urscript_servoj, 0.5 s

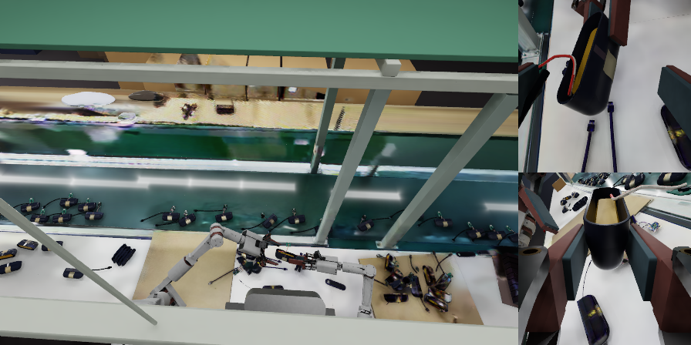R joints 99 -91 -77 -95 75 95 -42, 386 -83 136, 19 96 -22, 77 -28 -57, 28. L joints -109 -81 135 -120 -53 79 36, 394 -18 157, -4 -81 -58, -99 12 -11, 78. Camera -102 39 1289, 65 4 -76, 6 -100 0
servoj([1.7334, -1.5964, -1.3399, -1.6502, 1.3063, 1.6640, -0.7263]) # right
rq_move(164) # right
servoj([-1.9051, -1.4189, 2.3617, -2.1018, -0.9235, 1.3729, 0.6364]) # left
rq_move(0) # left

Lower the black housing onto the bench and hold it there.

servoj([1.7326, -1.5827, -1.3401, -1.5183, 1.4329, 1.6575, -1.1621]) # right
rq_move(255) # right
servoj([-1.8238, -1.4041, 2.2587, -2.0640, -1.0754, 1.2870, 0.7574]) # left
rq_move(57) # left
